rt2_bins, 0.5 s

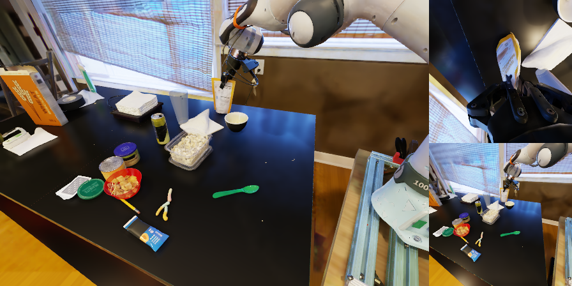R 779 -341 158, 41 14 -90, -14 99 9, 20. Camera 195 479 528, 51 -62 -60, -80 -60 -5

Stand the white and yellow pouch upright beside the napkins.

0 127 129 126 128 129 129 100
